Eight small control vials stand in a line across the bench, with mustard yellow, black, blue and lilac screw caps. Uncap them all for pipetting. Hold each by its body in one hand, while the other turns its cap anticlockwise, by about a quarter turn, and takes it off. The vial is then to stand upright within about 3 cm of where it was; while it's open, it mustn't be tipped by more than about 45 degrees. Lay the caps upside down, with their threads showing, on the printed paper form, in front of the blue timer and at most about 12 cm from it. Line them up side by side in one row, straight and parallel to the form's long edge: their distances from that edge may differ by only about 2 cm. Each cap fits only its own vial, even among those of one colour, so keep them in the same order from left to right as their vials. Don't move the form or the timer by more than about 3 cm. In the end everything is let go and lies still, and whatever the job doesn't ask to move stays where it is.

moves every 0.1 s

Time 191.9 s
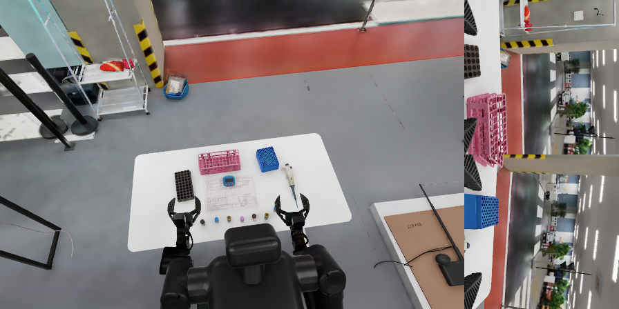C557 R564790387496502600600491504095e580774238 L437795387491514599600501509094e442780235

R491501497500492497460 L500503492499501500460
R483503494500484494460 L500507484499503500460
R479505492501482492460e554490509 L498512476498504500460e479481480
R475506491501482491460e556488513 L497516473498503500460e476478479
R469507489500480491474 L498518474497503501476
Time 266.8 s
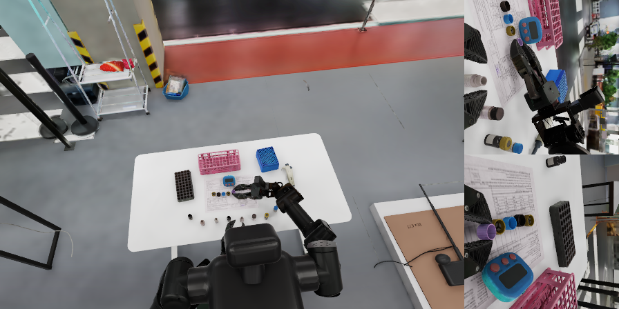C557 R494838405410541514516500599020e585779323 L504824359530531590595500468035e426778241

R496507500 L497494498
R496507500 L497495498
R497505500500500500514 L497495498
R498503499500500500507 L497495498
R498501500500500500505 L498497499
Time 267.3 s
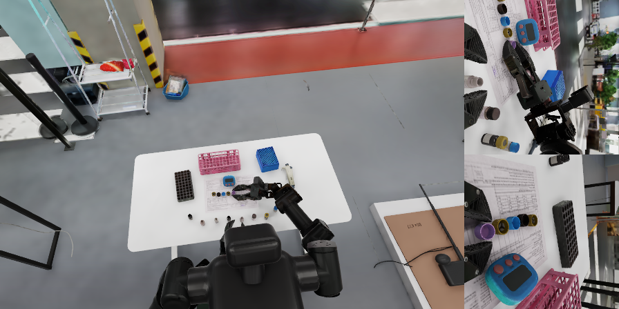C557 R493840405410541514516500599026e583779323 L503821358530531590595500468035e425777240

R498500500 Le502499495
R498500500
hold
hold
hold
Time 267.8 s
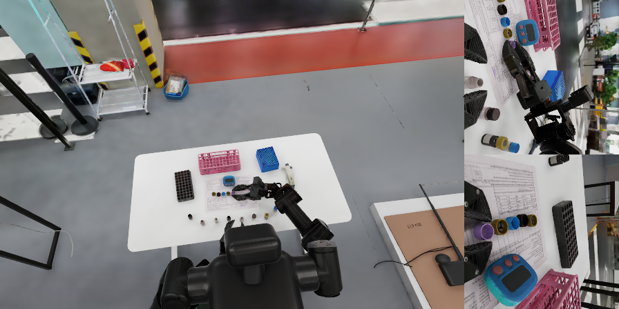C557 R493840405410541514516500599027e583779323 L503821358530531590595500468035e424776240

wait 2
R501489499 L499491498501508502500
R503477499 L498483497503516504500
R512465497501504501509 L491476503504518505500
R520461494502508501509 L490473509504518505500
R525468487501508501507 L488474515504516505500
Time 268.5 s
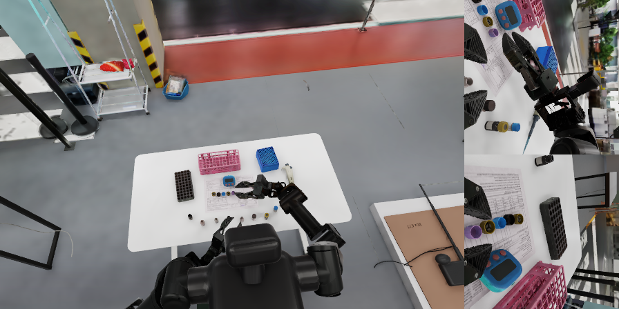C557 R498827404411541521523500597033e594779316 L501813358552530580582507444035e410769247

R526475484501506502500 L487480517504514504500
R524483485501505501500 L488485516504512503500
R527488485500506500500 L488487516503512504500
R529488483500506501500 L489489516503512504500
R529492483500506501500 L489489517504511504500
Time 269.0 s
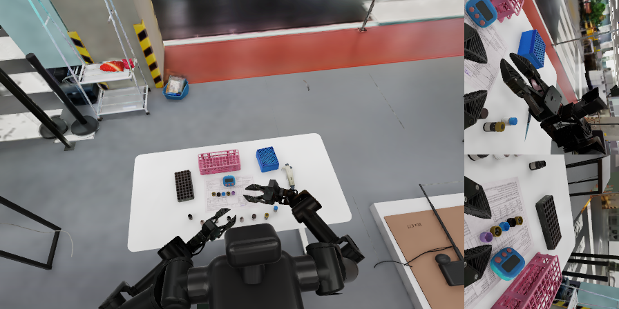C557 R511820397413539531534499594034e608778302 L497806365568530567566514426035e399763257

R528494483501506500500 L490491514503511504500
R530495481501506500500 L490490514503513504500
R528497482500505500500 L490490513503511503500
R529500482500506501500 L490491512503511504500
R531500482500507501500 L493491509503514504500
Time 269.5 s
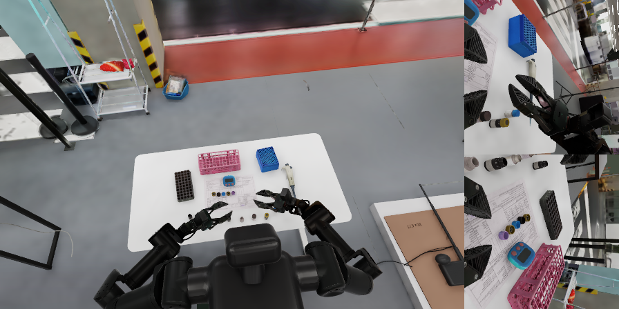C557 R525818388417537541544499590034e618773287 L493802369580532551547521414035e395759266

R526503484499506500500 L493492510503511503500
R525502485500506500500 L495497507520512512500
R529503483501507501500 L499499502537516522500
R522505486500505500500 L500503498526511516500
R520507487500506500500 L499501500527511515500
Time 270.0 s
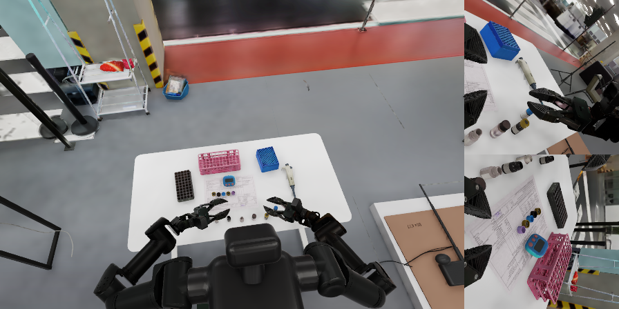C557 R538819381421536550553498585034e623767274 L492800371582533546517563424035e394759271

R524505486501508501500 L499501500540516522500
R527511483499509501500 L499501501545518526500
R524511485500509501500 L499501501545518526500
R520510488500509501500 L499499501545519526500e499499505
R518512489500509500500 L499499500545519526500e499498502
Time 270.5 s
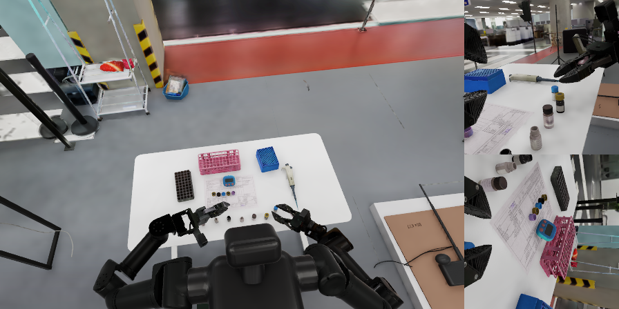C557 R549823375430534562566499575034e623764262 L492801371582534546463593498035e393757274

R515511492500509500500 L500496502546519525500
R513512493500509501500 L501497499546519526500
R511510495500509501500e486505482 L500497500546518526500
R509510496500509501500 L502498497545519525500
R507509497500510501500 L503501495544520525500
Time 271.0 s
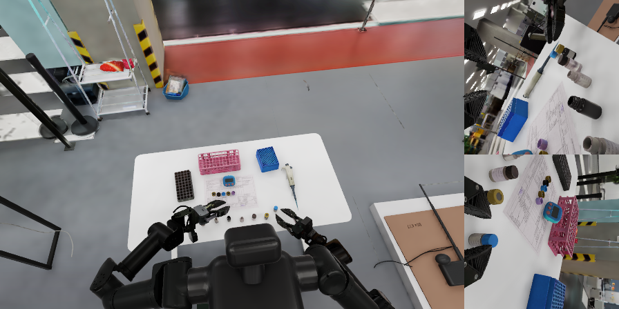C557 R555828373440533573577499563034e617765254 L491800373582533547443532576035e392755274

R506509497500509501500 L502502495544519526500
R503508497500509501500 L504497493523518511500
R504507498501509501500 L507491490500518497500
R501507498500507502500 L505483496495517493500
R502508498500506501500 L506481495495516494500
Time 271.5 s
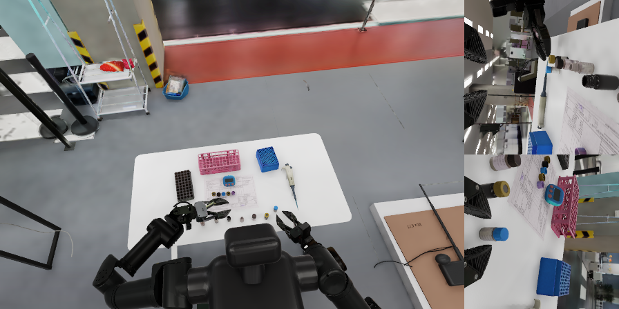C557 R556832372451531582586500551034e611768249 L495795368592528526471508595035e393756278

R501504499500504500500 L503488498497509497500
R500503500 L503489498497509497500
R500503500 L505489494496512495500
R500504500 L504488498497510495500
R500503500 L503492498496509496500
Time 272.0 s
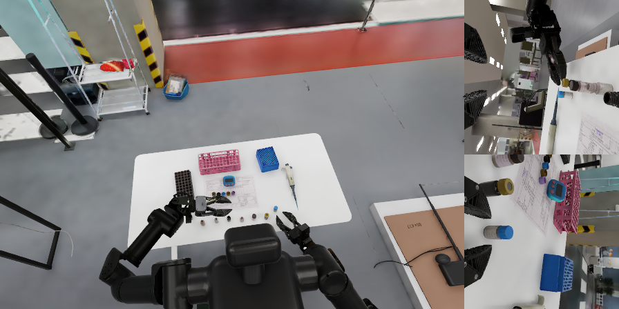C557 R557834372454531583587500549034e609769248 L497789365597522507490515598035e396760285

R500503500 L503493498496509497500
R500503501 L503493499497509497500
R499503501 L502494499498508497500
R499503500 L502494499497510496500
R499504500 L502494498495512495500
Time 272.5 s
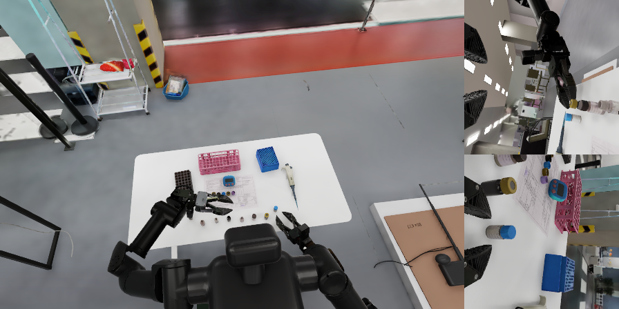C557 R557835373454531583587500549034e608769249 L498785364598515488509521597035e400763292

R500504500 L502495500496510496500
R499501501 L500499501498505498500
R499500500
hold
hold
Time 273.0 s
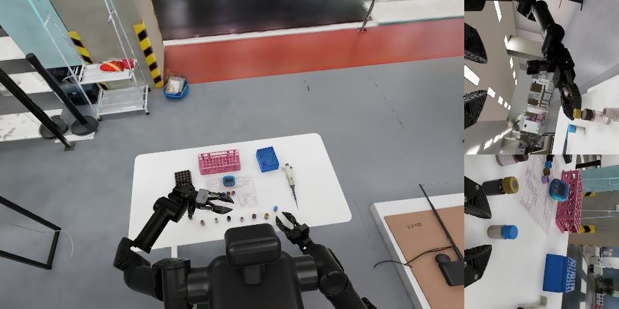C557 R557836373454531583587500549034e608770250 L498784364597512481516523596035e403764297

hold
R494504510
R489508520
R488508523
R491507519
R494505512
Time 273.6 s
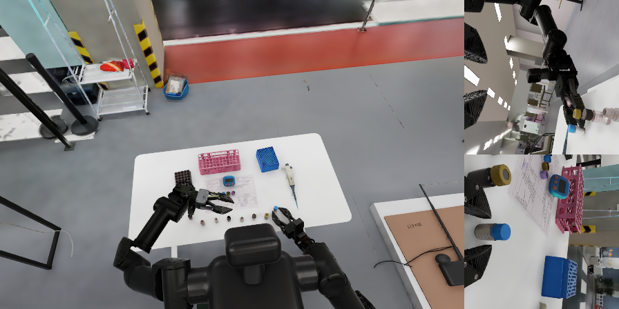C557 R552839381453531583587500549034e605775255 L498784364597512481516523596035e403764297

R496504508
R498503504500500500475
R499502503500500500475
R500501501500500500480
R500500500500500500489
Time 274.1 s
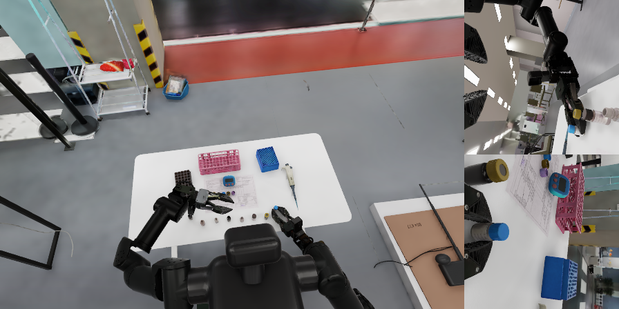C557 R551840383454531583587500549021e604776257 L498784364597512481516523596035e403764297

R498485499500500500489
R496469498500500500489
R489457496501496501490
R482457493501493502490
R478465492501487503490
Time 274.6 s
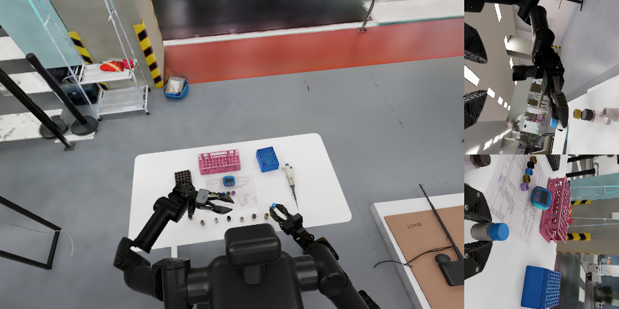C557 R545824380447530579583502555021e610772255 L498784364597512481516523596035e403764297

R477472491502482505490
R479479492502481505490
R478481491502482505490
R475483490502482504490
R474485490501482505490
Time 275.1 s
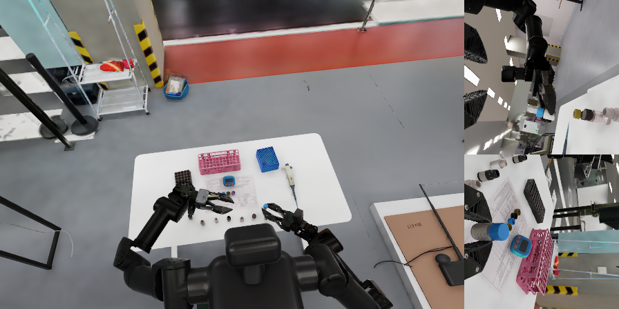C557 R532814374421522557560507580021e616770263 L498784364597512481516523596035e403764297

R474485490501481505490
R474486491502481505490
R473486491502482505490
R473486490502482505490
R474485490502481505490
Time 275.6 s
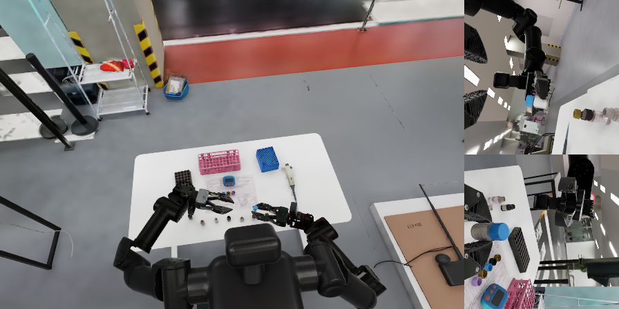C557 R518807368404512527528509596021e616774276 L498784364597512481516523596035e403764297

R475484491501482505490
R475483492501482505490
R474483491502482505490
R477484493502482505490
R480484493501481506490
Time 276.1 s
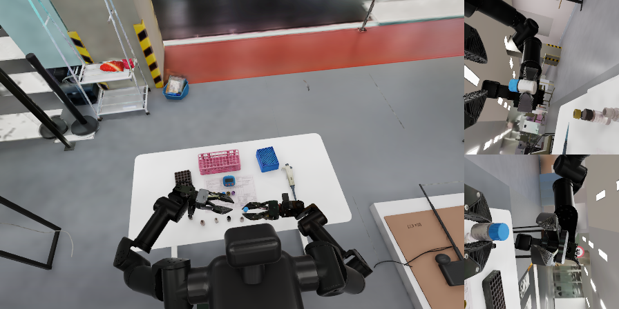C557 R506798362400503494494507600021e610778292 L498784364597512481516523596035e403764297

R484485496501482505490
R485487497501482505490
R488489497501482505490
R490490498502482506490
R495494501501490503490
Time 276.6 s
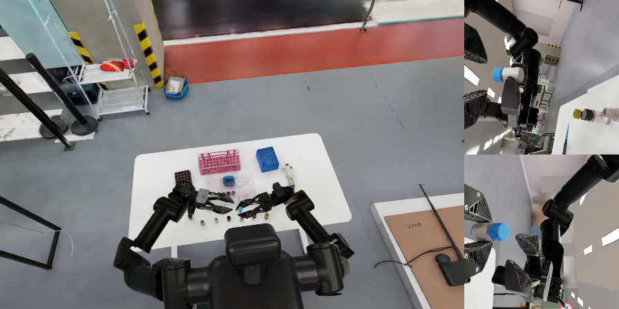C557 R500792359407494462462503593021e599781308 L498784364597512481516523596035e403764297

R498498503
R501501501
hold
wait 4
L509502497
L517504495
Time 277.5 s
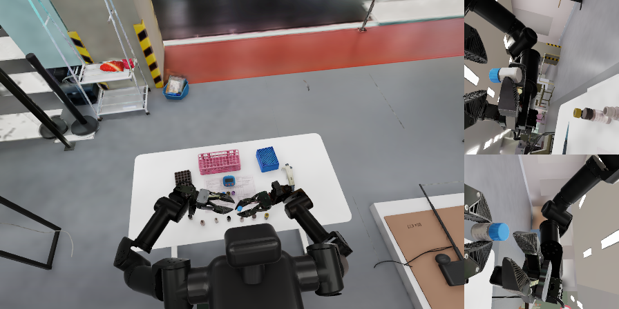C557 R499792359408494462461503592021e598781309 L500785363597512481516522596035e404765297

L518505493
L515506494
L512505496
L511504496
L506503497499500501474
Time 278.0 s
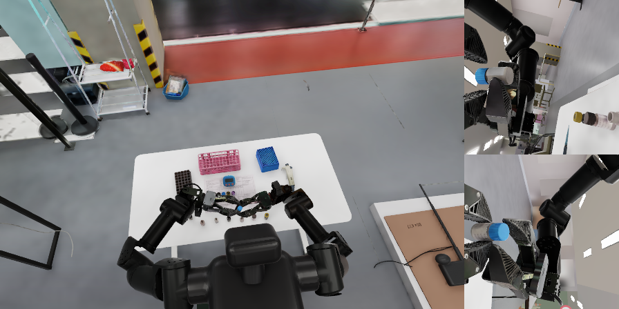C557 R499792359408494462461503592021e598781309 L507786362597512481516522596033e406767297

L503502498499500501474
L501501499500500500480
L501500499500500500490
R500500501497507499490 L501500500503492501490
R500500502495515498490 L500501501505485503490
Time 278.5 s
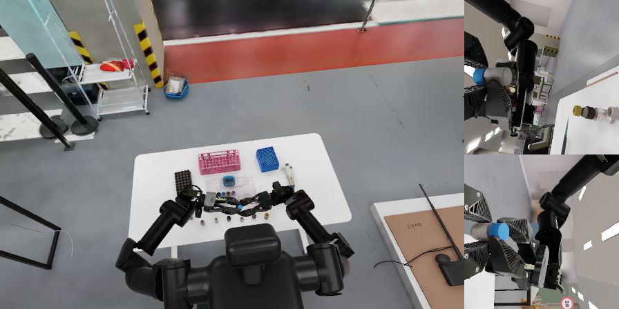C557 R499793361405495469469506595021e601780306 L507787363598514489508520598020e404766294

R500499498494517497490 L500500496506483503490e478487468
R500498498494518497490e525494467 L501499497506483503490
R500499497494517497490 L501499496506483503490
R500499496493517497490 L500499496506483503490
R500499497493517497490 L500499496506483503490
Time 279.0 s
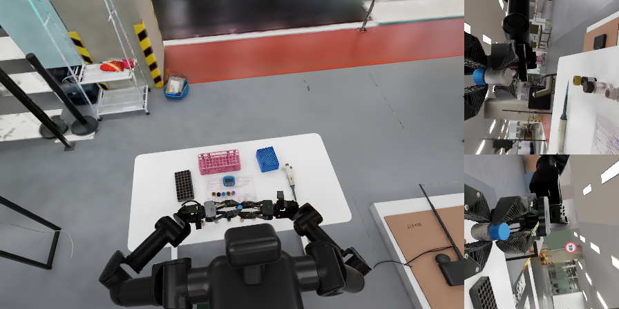C557 R499793362400499503502519598021e611778289 L507787364595519524474508596020e395759280

R500499497494517497490 L500499497506483503490
R501499497494517497490 L501498497506483503490
R501499497494517497490 L501497498506483503490
R500499497496510499490 L502494498503490501490
R500499497 L503493498
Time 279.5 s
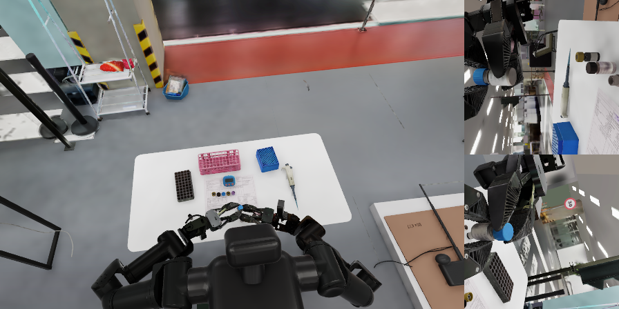C557 R500793362404505527527527592021e615775277 L508785363585520548451499587020e392756271

L502493501
L502493501
L502492501
R499498499 L501495502
L499497502
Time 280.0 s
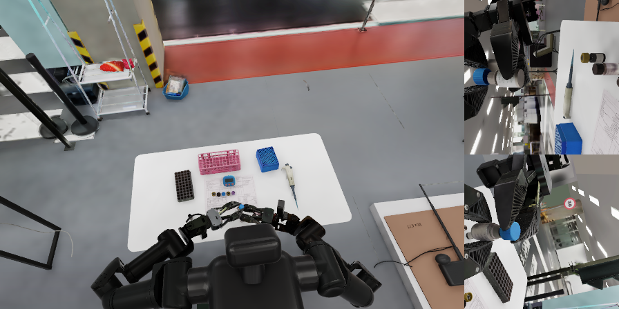C557 R500793362404504527527527592021e615775276 L509783363585520548451499587020e392755272

L499499501
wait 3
R513508504501505497490 L491496511
R525515509501510494490 L484493521
R522514506500508495490 L485494520
R522512506500508495490 L493498509485496492490
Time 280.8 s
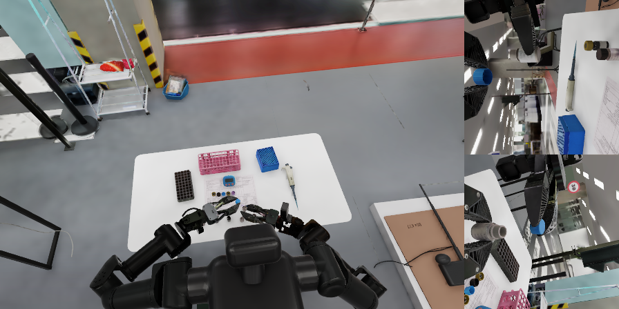C557 R507797365408510538539524589021e617772271 L504781369585520548450504586020e392755274

R528514509501511494490 L498500501469493483490
R528514508501510494490 L500499501471493483490
R528513509500510494490 L500500501470493483490
R530514511501511494490 L499501501465492481490
R527513509501509494490 L499500502471493483490
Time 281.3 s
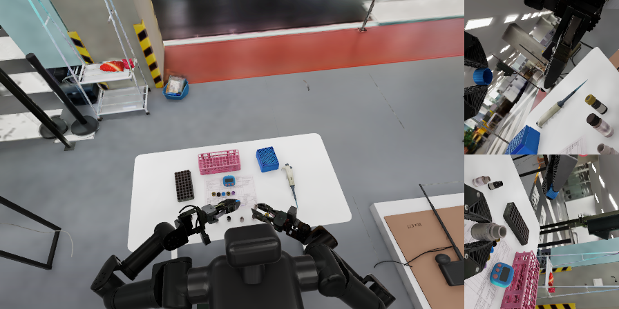C557 R521804370418518555558518580021e619768264 L504781369586520548452565559020e392756274

R527515509500510494490 L499499503471492483490
R529516512500511494490 L499501501466492481490
R526514509500510495490 L499501500470493483490
R526517510501510494490 L499502501469493483490
R527520511501511494490 L500501501465492480490
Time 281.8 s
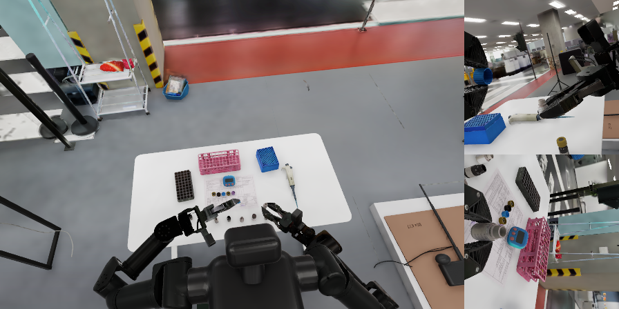C557 R535811376432525569573510568021e619766259 L504780369586520548475597504020e394758274

R524518509500510495490 L500502501470492483490
R523520508500510495490 L500503499469493483490
R524525510501512494490 L501502498465492480490
R520525508500510494490 L500503500470493483490e508511490
R514525505500506496490 L504514507481494490490e515519494
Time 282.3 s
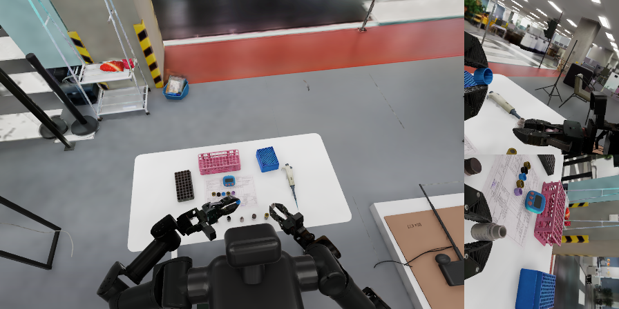C557 R546822380449530580585502553021e614769256 L504781370585520548507587451020e397762271

R514526506500505497490 L504524518487493494490
R513529505500504498490 L506528519489493495490
R508524504 L506527520490494495490
R504522502 L506529521490494495490
R503521501 L505531523490494496490
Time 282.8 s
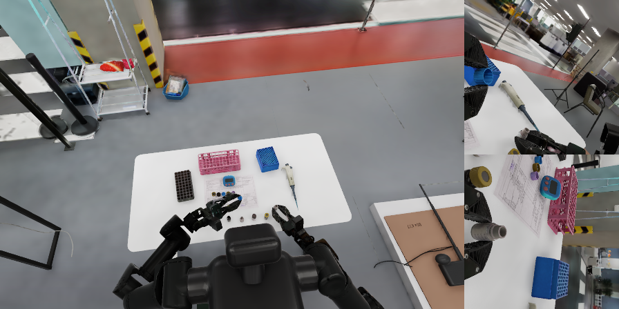C557 R551834382453530583587500549021e610773257 L507795380581523554521575437020e406773273

R502514501 L505521514493496497490
R501511501 L504520515493495497490
R499509501 L505525519491494496490
R499511500 L506530521490494495490
R499507500499500500515 L506530521489493495490
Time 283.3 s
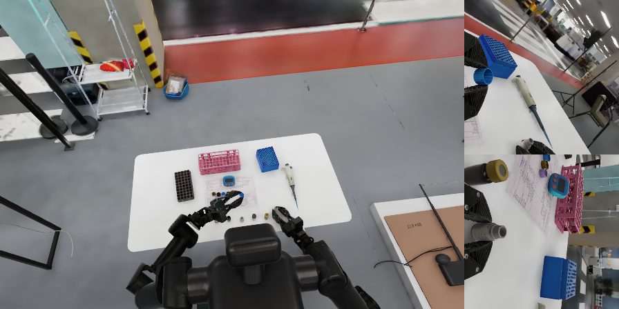C557 R552839382453531583587500549022e608775259 L509807389577526558532563429020e415780277

R499503500500500500515 L506531522488492495490
R499501500500500500512 L506524517490494495490
R499501499500500500506 L505525517489494495490
R500500499 L505529520487492494490
L506520514490494496490
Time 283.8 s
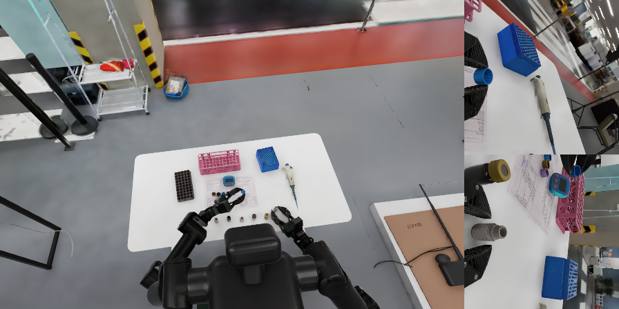C557 R552840382453531583587500549035e607775258 L511820399572531562547544423020e426785282

R504497492 L505518512490494496490
R508495485 L505520514487492494490
R507494480 L506521514485490493490
R502494478500499500500 L505518513485490493490
R495494479500497500500 L504515511485490492490
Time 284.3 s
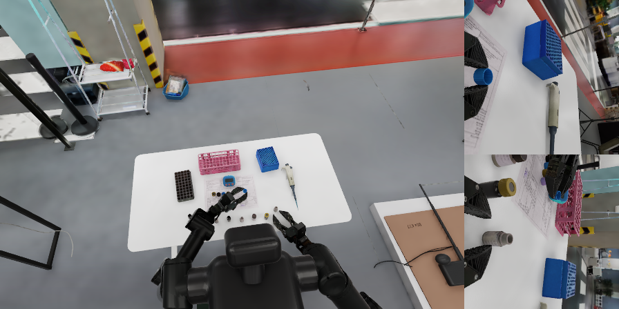C557 R553837374452531582587500550035e610771253 L514830404566539564562519424020e436788285

R493496482500497499500 L503513510485490493490
R492496486500497500500 L502511508487491494490
R492498488500497500500 L503507507489492494490
R493498490500496500500 L502508506494496497490e500498510
R493498491500496500500 L502506506e494496511
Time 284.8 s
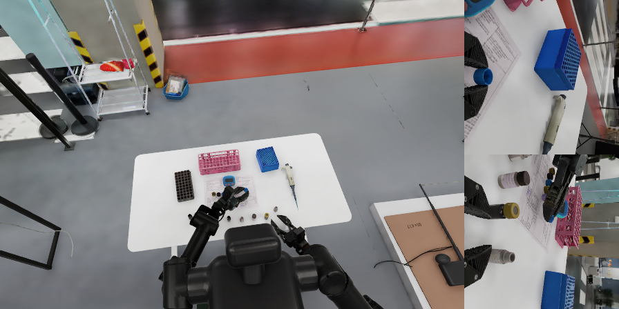C557 R549836368448531580584500554035e611768251 L515835408562545564572500430020e442789288

R494499493500497500500e500498497 L500508504
R494499493500497500500 L503507502
R495499494500497500500 L504506502
R496499495500497499500 L504506502
R496499495500497499500 L503506502e495497508
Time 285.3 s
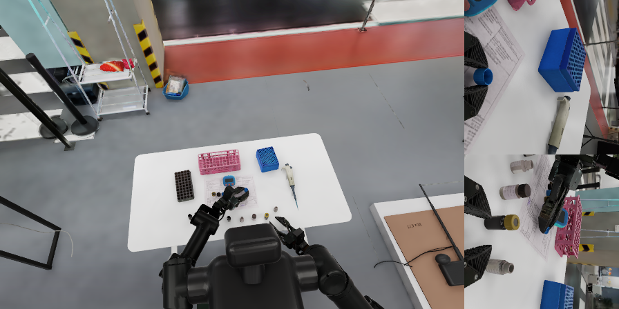C557 R547835365444531577581500559035e612767250 L516839409562545564571500430020e442788291

R495499495500497500500 L503506502e493496509
R495500495500496500500 L501505502500500501514
R495500495500496500500 L502504500499500500507
R498501497 L501502500500500500505
hold
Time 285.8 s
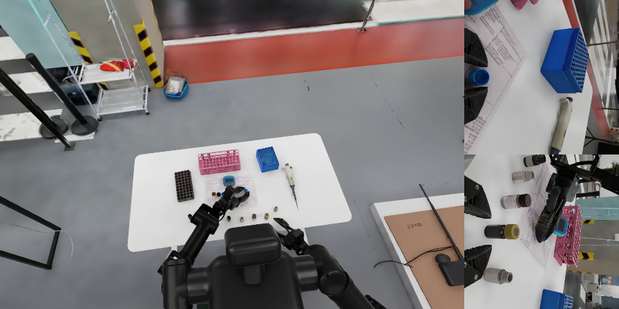C557 R545835363441531575578500562035e613767251 L516840410562545564572500430027e440788293

L502500499
hold
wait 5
R493504509 L499488499
R486509518 L498477498
R485507518 L492468494504504501507
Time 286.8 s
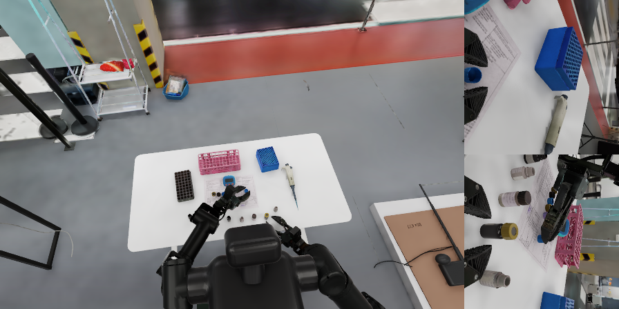C557 R541837367440531574578500563035e611770253 L516834409563545563570501429027e438787292

R489505513 L488467488508508504507
R493504509 L487474488509507505506
R495503507 L489476483509507504500
R496503504 L488478476508509504500
R496502503 L485479477508509504500
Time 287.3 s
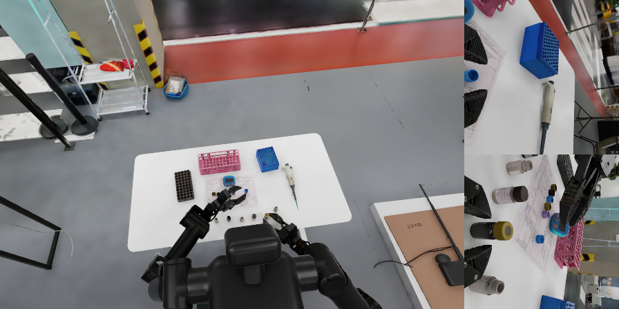C557 R538839371440531574578500563035e608774256 L510821400569540560559517421033e424783286

R497501502499501500474 L484479478509508504500
R499501502500501500474 L482480475509508505500
R499499501500500500480 L483482475509508505500
R499500501500500500489 L483481476509508504500
R499500501500500500489 L483482474509508504500
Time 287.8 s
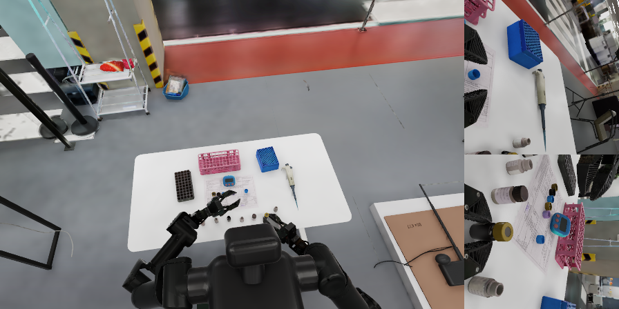C557 R538839372441531574578500562021e608774257 L503811387574536556545534418033e410775277

R500500500500500500489 L482483475508508505500
R499494500500498501490 L483482475509509505500
R498488499500496502490 L482481475510509505500
R500487500501496502490 L484486479508508505500
R496484499501492502490 L486486482509509505500
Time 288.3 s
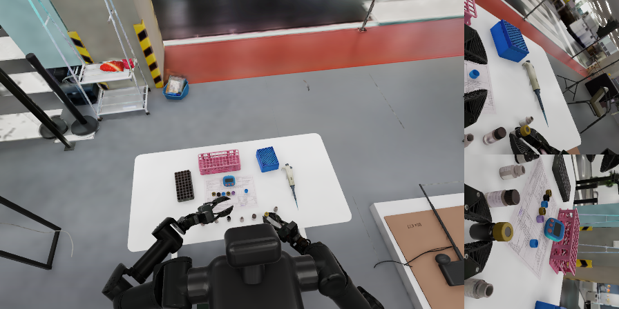C557 R537835371435529571574502567021e611773258 L495802375580533550529551419033e398764271

R493480498500487503490 L487484482512511506500
R490476500501486504490 L490491489527514516500
R488476499502487504490 L494499498541517524500
R484477497502486504490 L498501501545518526500
R482478496501486504490 L497501502545518526500
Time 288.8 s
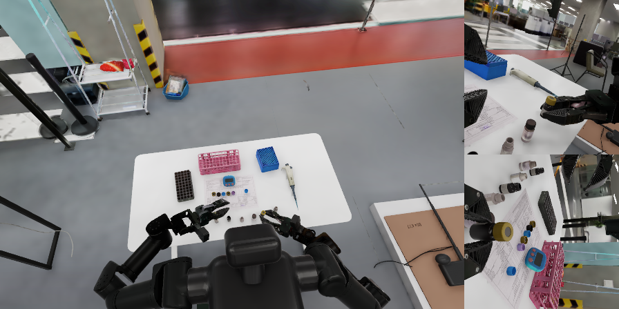C557 R530824369418523553555505583021e617771265 L493800371582533547484592463033e394758273

R481479497501486505490 L498499501545519526500
R480480496501486505490 L498499502545518526500
R481481496501486504490 L499497502546518526500
R481481496501486504490 L500496501546519526500
R481481496501486504490 L500496501546519526500
